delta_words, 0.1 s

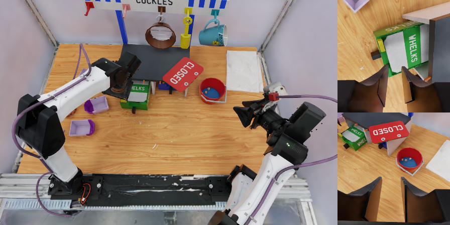R 250 594 332, -53 21 82, 84 0 54, 33. L -168 727 464, -25 89 39, 26 -32 91, 25. Camera 855, 1 89 46, 100 -2 0

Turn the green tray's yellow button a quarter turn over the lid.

R right 0 tipaway 0 open 1 L left 13 down 10 near 10 tipnear 21 ccw 5 tipright 1 open 1
